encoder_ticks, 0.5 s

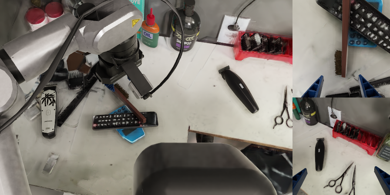R joints 21 -72 -72 -117 74 -79 78, 345 -410 233, 76 31 -57, 39 -92 2, 101. L joints -112 46 -82 -71 -68 -89 0, 442 84 94, 0 -4 -100, -62 78 -3, 50. Camera 3 41 831, 47 -3 -88, -1 -100 3
2287,1232,1231,713,2885,1147,2933,101,776,2569,1110,1235,1269,1031,2049,50

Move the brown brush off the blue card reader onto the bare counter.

2287,1232,1231,713,2885,1147,2933,101,734,2559,1045,1235,1304,1049,2080,50
